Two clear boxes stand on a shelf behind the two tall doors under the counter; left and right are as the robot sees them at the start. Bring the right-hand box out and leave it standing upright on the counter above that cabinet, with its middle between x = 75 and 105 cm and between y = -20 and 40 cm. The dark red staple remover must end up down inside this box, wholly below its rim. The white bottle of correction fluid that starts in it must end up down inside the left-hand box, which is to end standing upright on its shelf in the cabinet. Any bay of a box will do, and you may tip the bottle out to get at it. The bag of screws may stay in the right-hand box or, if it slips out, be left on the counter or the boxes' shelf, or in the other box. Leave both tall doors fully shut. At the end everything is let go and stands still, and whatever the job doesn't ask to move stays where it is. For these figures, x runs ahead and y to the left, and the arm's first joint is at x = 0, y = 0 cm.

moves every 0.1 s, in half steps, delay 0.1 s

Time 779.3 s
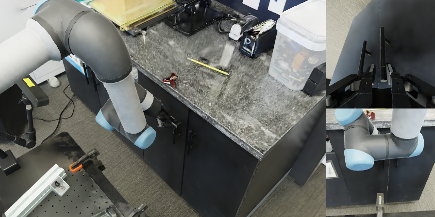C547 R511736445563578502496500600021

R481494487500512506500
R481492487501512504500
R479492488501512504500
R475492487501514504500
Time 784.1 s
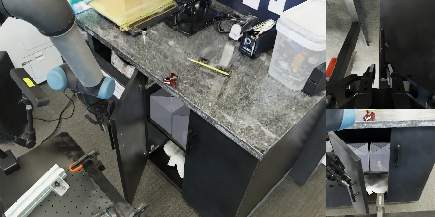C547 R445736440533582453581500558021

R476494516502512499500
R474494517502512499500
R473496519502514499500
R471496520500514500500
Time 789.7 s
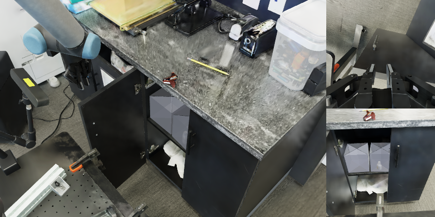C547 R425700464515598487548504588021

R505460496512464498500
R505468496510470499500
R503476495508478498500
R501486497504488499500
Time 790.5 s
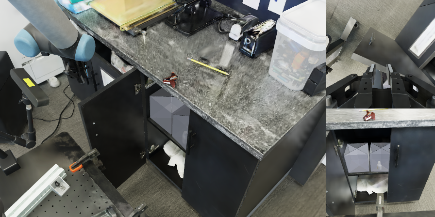C547 R426691463518598500524496597021

hold
R511506501500498500500
R540516508503494495500
R584534513505490490500
R628552513507486483500
R665568504507482477500
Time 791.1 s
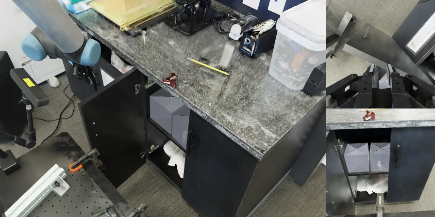C547 R436695465522598503519492598021

R692576491505480471500
R708582469504480467500
R714582446499482465500
R706580421494482462500
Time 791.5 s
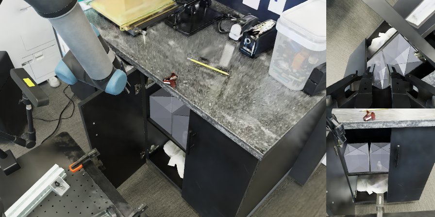C547 R471707463539592511505486599021

R690574403490486461500
R667568392486488464500
R638560388486492469500
R609550396485494473500
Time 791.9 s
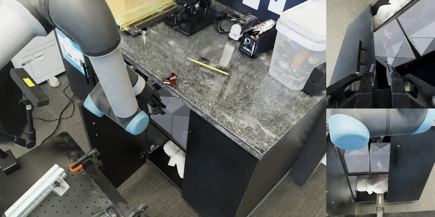C547 R505719446559580511493492599021

R576538415487498479500
R545526444492500488500
R518516471496500495500
R505510490
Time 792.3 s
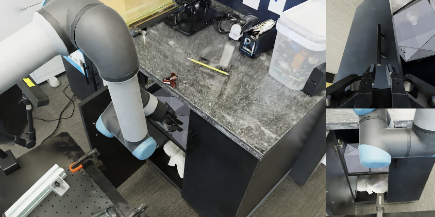C547 R518724433568573507491499600021

R499508496
R499508496
R498508494
R498508494
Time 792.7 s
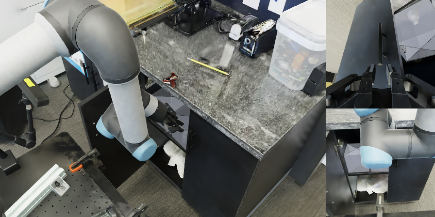C547 R518724432568573507490499600021

R499506496
hold
hold
hold
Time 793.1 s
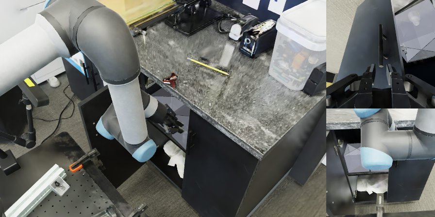C547 R518725432568573507490500600021

hold
R509508501
R518516503
R524522503
R524524503
R524524503
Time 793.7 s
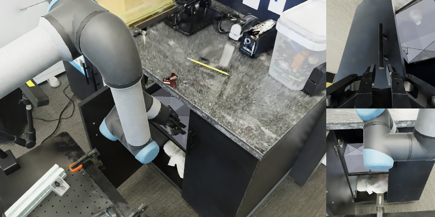C547 R521728432568573507490500600021

R522524503
R522522503
R520522502
R521522502
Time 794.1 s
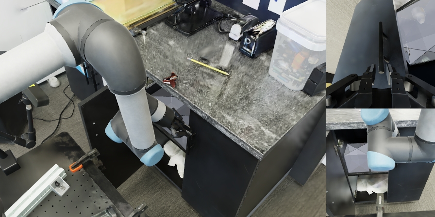C547 R525732433568573507491500600021

R521522502
R506514494498496507500
R490508482497490511500
R479500475497486516500
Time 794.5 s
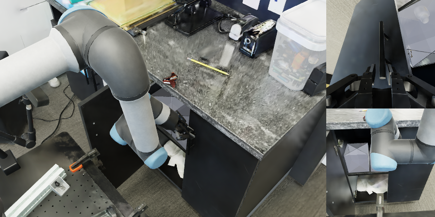C547 R528736432566574507489500599021

R482496476499486515500
R488494483499490511500
R491494484501490508500
R489492480500488506500
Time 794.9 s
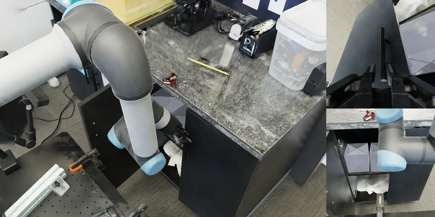C547 R524736427559580511481500598021

R488492481500488506500
R489492480501488502500
R491492480500488500500
R490490476500486500500
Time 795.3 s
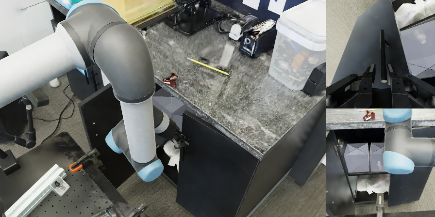C547 R521736423555582515474500597021

R490492474500488500500
R490492474502488499500
R490492474501486497500
R491494478500488500500
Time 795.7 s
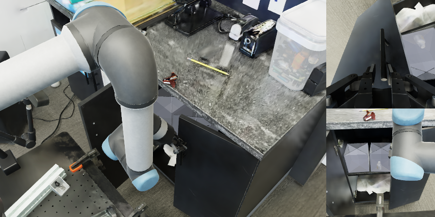C547 R519736418554582520466500594021

R490496476500488500500
R490498474500488500500
R491496471500486500500
R491498471500486500500
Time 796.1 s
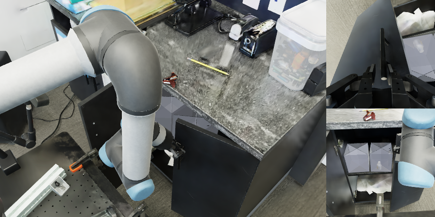C547 R517736414552582523459500591021

R490498470500486500500
R490496470500486500500
R492496475500490500500
R495488485500494500500
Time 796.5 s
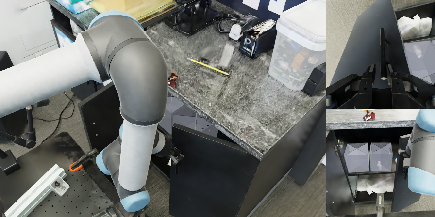C547 R515735408550582528451500587021

R498480492
R499470498
R503464501500498500500
R504460505
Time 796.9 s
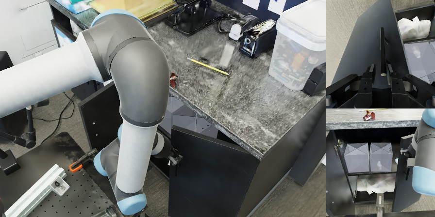C547 R514733406549582529449500586021

R504462505
R504462505
R502462506499494503478
R502460508496492506478
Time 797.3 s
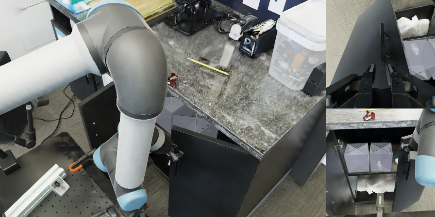C547 R514727406548583529448500586021

R502462508496490506479
R502462508494490506494
R500462506494488508500
R502460508492486509500
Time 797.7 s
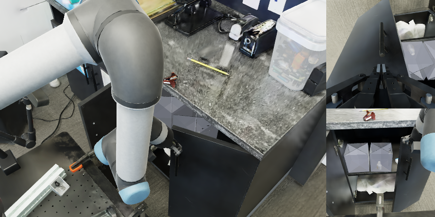C547 R514721407543586528443501582001

R502462508492486509500
R502464508492486509499
R500464506492488509499
R500462506492488509499
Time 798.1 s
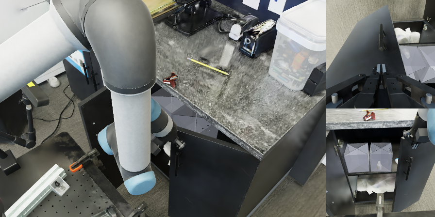C547 R514715408535590527436501577001

R502460506492488509499
R501460508492486509499
R501464508494486508499
R501464508492486509499
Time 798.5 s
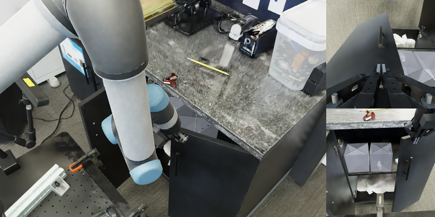C547 R514710408527593525430501572001

R502462508492486509499
R502464508494488506499
R505472515496490506499
R507476521496488506499
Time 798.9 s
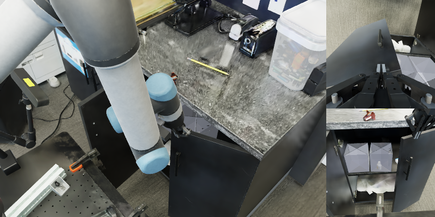C547 R514705409520596522425500566001

R510480530494486506499
R508484533495486504499
R510490537494488502499
R512492536496488501499
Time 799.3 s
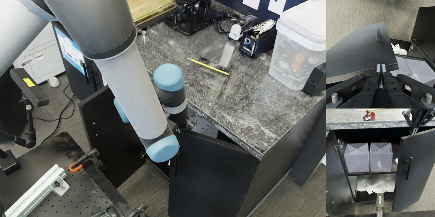C547 R515703413514597519420500560001

R512494536496488501499
R509496535497488503499
R507498535495488504499
R507500535495488504499
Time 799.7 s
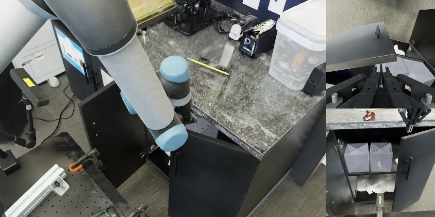C547 R518702419512598518416500555001

R504500524496492501499
R500506521499494503499
R502512520497494503499
R502522520497494503499
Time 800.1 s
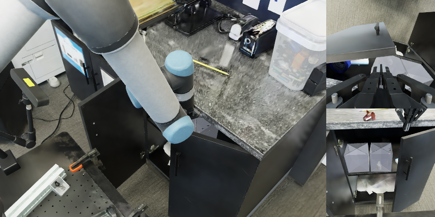C547 R519703423509598516414500551001

R501528516
R497522509
R498522507
R497524505
